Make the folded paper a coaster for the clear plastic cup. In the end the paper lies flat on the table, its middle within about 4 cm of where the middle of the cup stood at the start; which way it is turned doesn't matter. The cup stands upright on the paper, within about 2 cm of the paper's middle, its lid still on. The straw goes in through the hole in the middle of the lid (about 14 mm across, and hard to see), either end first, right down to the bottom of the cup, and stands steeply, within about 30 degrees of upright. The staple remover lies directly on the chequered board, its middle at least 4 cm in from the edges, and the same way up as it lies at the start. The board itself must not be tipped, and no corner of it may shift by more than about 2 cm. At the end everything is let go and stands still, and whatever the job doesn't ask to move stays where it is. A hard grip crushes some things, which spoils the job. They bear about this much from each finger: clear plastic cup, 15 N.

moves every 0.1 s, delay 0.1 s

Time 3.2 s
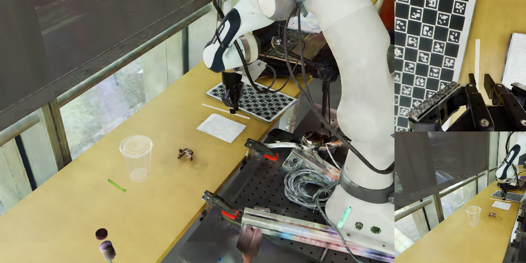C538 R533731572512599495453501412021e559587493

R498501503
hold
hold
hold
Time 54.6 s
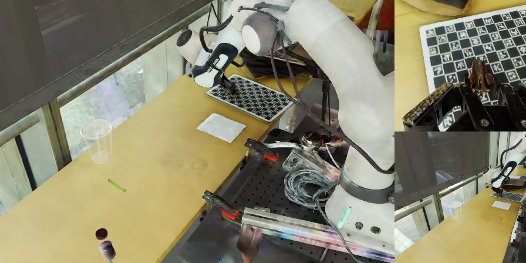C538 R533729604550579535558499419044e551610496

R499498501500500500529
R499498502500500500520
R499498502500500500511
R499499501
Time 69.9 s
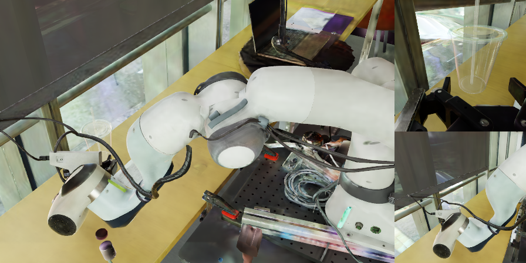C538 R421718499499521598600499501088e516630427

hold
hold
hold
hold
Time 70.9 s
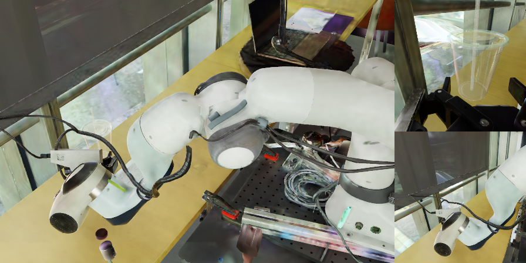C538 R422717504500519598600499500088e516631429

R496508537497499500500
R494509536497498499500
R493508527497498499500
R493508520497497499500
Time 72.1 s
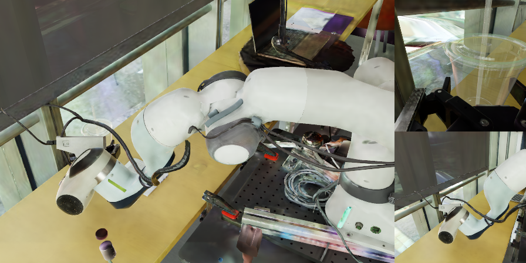C538 R420719518499520598600499502088e517635435

hold
hold
hold
hold
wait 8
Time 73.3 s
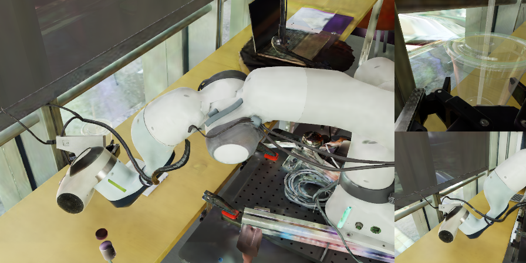C538 R420719518498521598600498502088e517635436

hold
R501500500500501500493
R501500500500501500493
hold
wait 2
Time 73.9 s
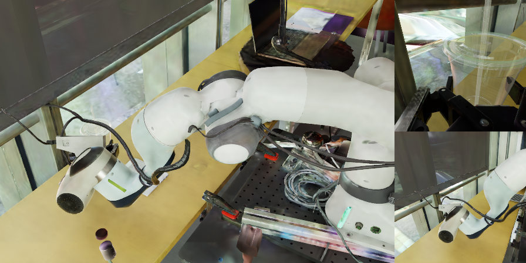C538 R420720518498521598600498502081e517635436

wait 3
R502500500
hold
R502498500
R502495500
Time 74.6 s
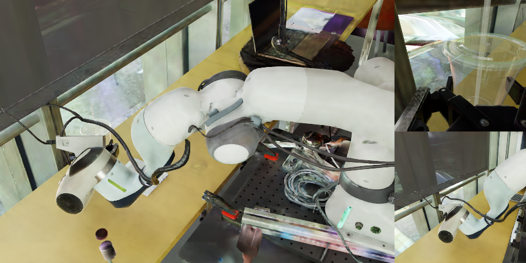C538 R420719518499521598600499502081e517634436

R506487498
R509480495
R521475488499503500500
R532473481499505500500
R547477472500509501500
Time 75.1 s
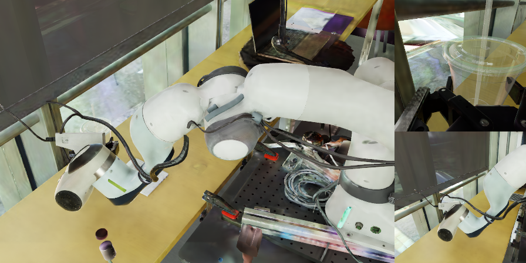C538 R422715517501521598600498500081e516629434

R558483465500512501500
R566488462500513501500
R569490461500513501500
R568492465500512502500
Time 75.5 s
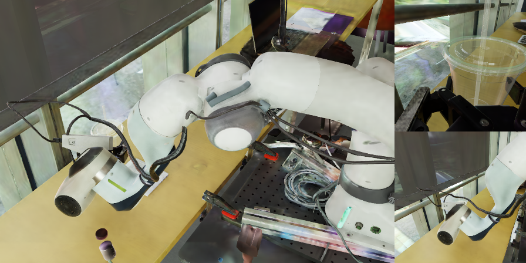C538 R436713506513520597599497488081e516619428

R565492468500512502500
R555497476500509502500
R546502482500507502500
R534507489500505502500
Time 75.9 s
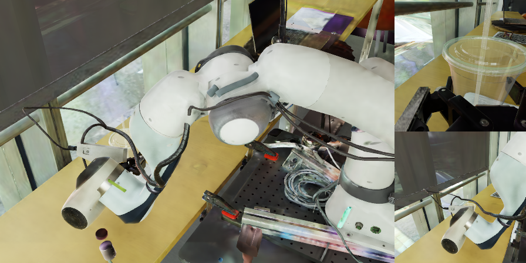C538 R451715497522521595597496478081e517613424

R526510494500503503500
R518507498501502503500
R513505500501501503500
R510503500501501503500
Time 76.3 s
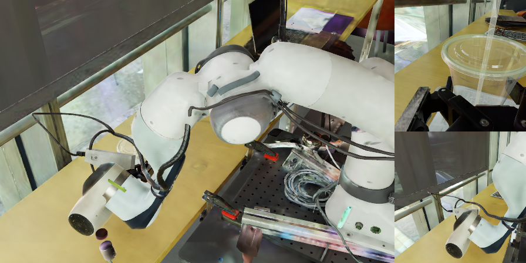C538 R454717496524521595597496476081e517612423

R509501501501501503500
R508501501501501503500
R507500501501501503500
R507500501501501503500
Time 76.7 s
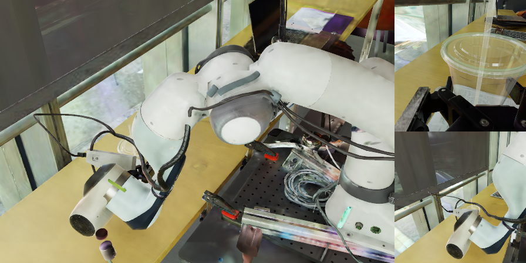C538 R454718496524521595597496476081e517613423

R507500501501501503500
R507500501
R505499501
R502498500
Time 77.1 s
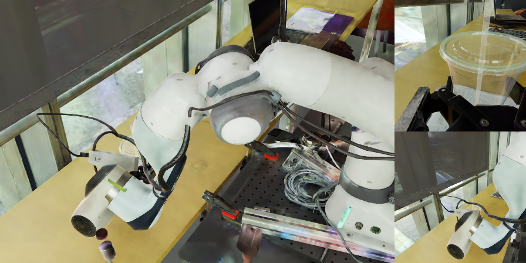C538 R456719496525521595597499475081e517612423

R500496500
R499496500
R499496500
R499498501
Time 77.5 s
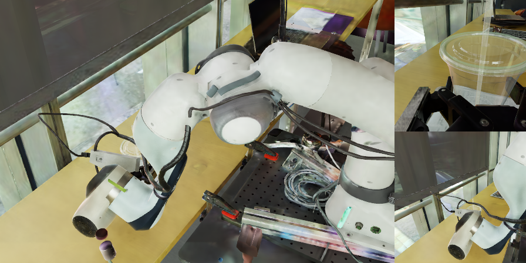C538 R456718496525520595597499475081e517612423

hold
hold
R499502500
hold
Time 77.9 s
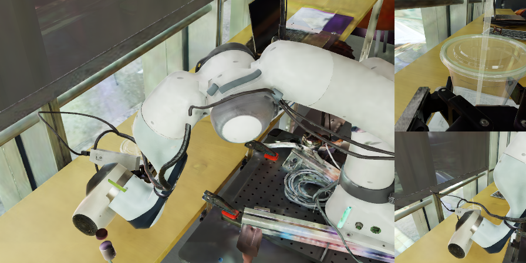C538 R456717496524521595597499475081e517611423

hold
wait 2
R499501497500500499507
R498501493500500499507
R495500483500500499505
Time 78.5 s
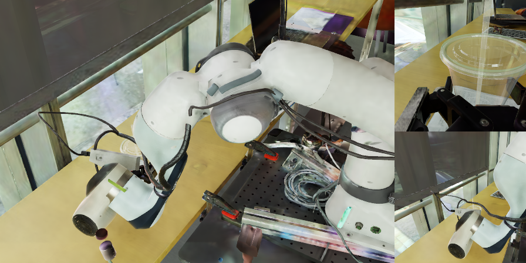C538 R456718495524521595597499475088e517611422

R492499474
R489497462
R487495453
R487487449
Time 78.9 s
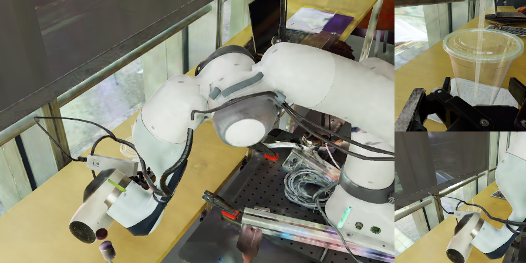C538 R454717486522523595597500477088e518611418

R486481450502502498500
R488476458502502498500
R490473466502502498500
R494476477501502498500
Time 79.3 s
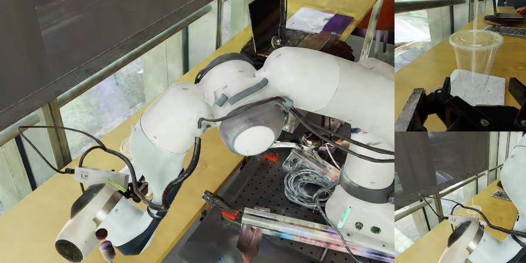C538 R450712472521522595598501478088e519611413

R497479486501503498500
R500486493501503497500
R501491497501503497500
R502495499501503497500
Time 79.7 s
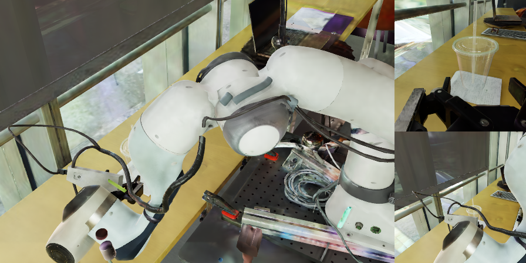C538 R448708468522522595597501478088e519609411

R502496499501502498500
R502496499501502498500
R502496499501502498500
R501497499
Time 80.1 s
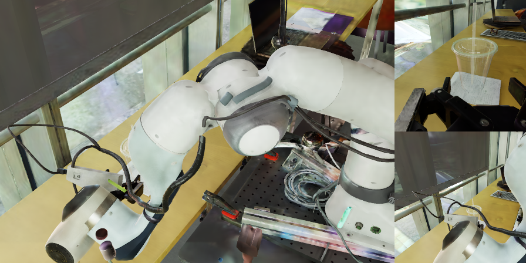C538 R449707468523521595597500477088e519609411

hold
hold
R499502502
R499503502
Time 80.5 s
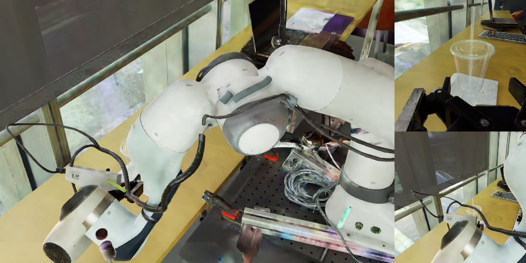C538 R449706468524521595597499475088e519609412

R499503501
R499502500
hold
hold
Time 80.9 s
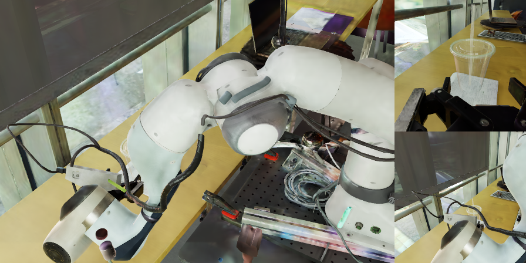C538 R449707468524521595597499475088e519610412

R498499500
R499498500
R499498500
hold
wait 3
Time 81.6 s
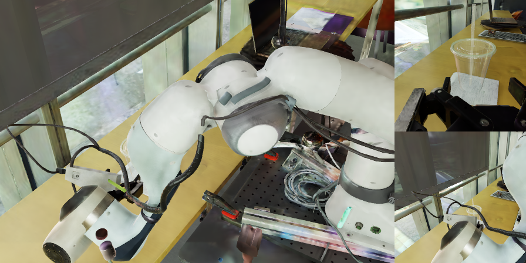C538 R449707468524521595597499476088e519610412

hold
hold
hold
hold
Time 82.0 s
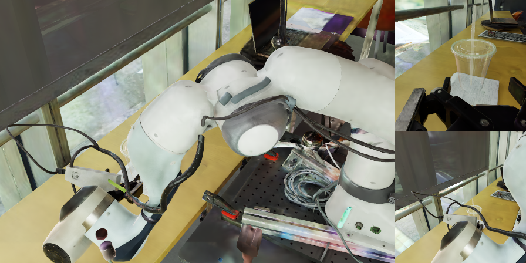C538 R449707468524521595597499476088e519610412

hold
hold
hold
hold
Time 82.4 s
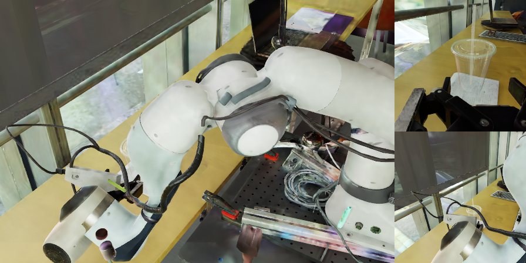C538 R449707468524521595597499476088e519610412

done
